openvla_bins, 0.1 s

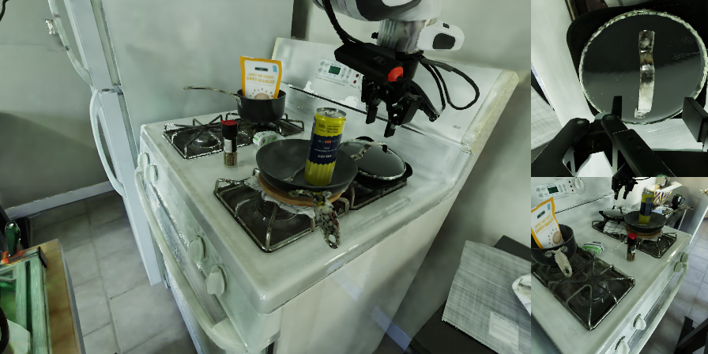R 254 -112 578, 8 73 68, -37 -61 70, 58. Camera 341, 4 -85 -53

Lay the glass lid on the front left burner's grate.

128 135 134 128 128 128 141
